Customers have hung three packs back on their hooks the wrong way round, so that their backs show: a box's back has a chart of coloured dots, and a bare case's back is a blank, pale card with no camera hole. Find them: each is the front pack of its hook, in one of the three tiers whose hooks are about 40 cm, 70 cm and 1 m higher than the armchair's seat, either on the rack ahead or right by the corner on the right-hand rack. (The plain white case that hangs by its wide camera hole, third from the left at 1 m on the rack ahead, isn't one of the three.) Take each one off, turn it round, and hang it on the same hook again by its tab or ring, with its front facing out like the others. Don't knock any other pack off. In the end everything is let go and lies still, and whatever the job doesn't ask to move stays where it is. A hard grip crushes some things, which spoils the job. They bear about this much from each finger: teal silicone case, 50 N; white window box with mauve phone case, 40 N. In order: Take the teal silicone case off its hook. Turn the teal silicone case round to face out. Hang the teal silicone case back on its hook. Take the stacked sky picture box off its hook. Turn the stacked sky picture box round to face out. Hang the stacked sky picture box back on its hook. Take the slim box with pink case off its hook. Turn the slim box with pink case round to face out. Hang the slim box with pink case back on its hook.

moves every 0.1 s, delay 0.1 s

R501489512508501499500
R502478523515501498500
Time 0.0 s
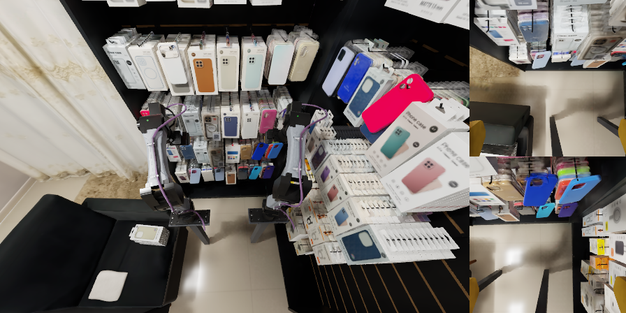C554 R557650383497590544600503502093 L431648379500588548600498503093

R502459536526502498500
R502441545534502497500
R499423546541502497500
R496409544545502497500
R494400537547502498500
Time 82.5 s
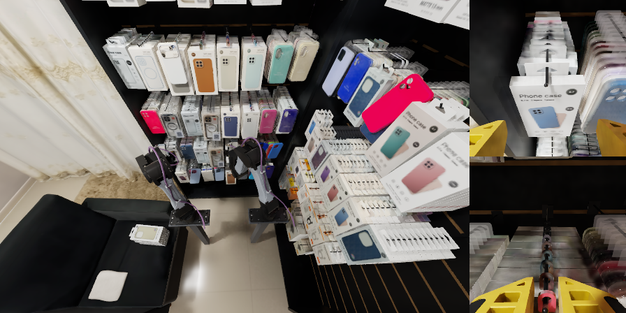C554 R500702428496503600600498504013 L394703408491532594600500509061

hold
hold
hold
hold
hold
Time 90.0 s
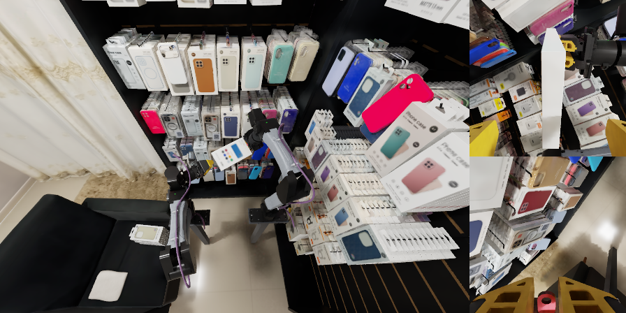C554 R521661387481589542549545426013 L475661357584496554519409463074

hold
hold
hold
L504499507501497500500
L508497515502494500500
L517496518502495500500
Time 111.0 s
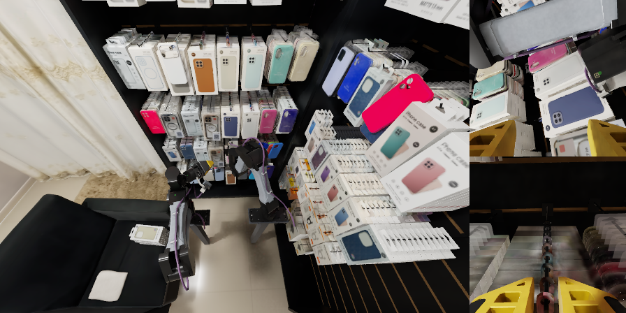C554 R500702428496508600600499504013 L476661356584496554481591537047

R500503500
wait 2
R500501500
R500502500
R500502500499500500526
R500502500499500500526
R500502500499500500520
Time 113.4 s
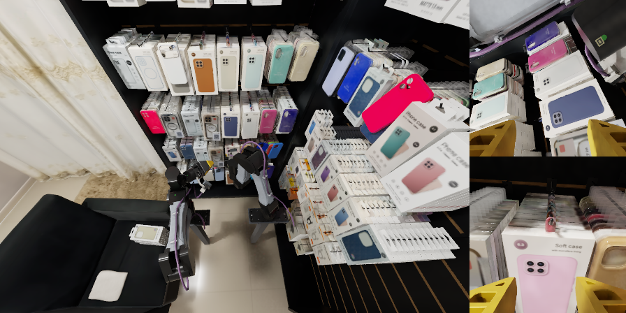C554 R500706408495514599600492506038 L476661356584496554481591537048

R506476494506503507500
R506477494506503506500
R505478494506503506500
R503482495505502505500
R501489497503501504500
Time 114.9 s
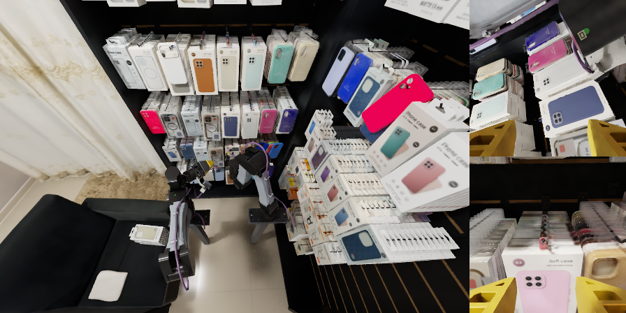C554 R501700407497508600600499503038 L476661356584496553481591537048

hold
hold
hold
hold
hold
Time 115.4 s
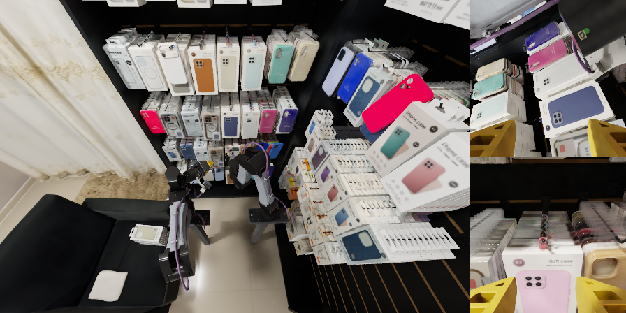C554 R501700407497508600600499503038 L476661356584496553481591537048

done
